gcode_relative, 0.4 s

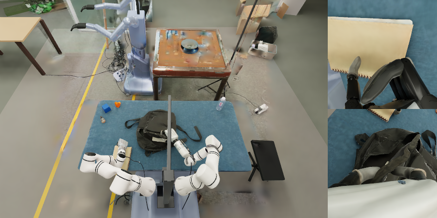R 379 13 155, 5 65 -75, 88 32 34, 19, tips 7 104 110, -4 127 138, -16 83 83, -30 82 72, -46 85 63. L 327 357 27, -24 0 -97, 97 -4 -24, 91, tips 25 70 142, 32 149 144, 36 81 84, 45 81 67, 59 83 57. Camera -191 20 1399, 57 -2 -82, -2 -100 0

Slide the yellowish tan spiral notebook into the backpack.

T1 G91 G1 X36.2 Y-6.4 Z54.6 A2.6 B13.3 C0.3 S0.0
T2 G91 G1 X-27.0 Y1.3 Z0.8 A0.0 B0.0 C0.0 S98.0
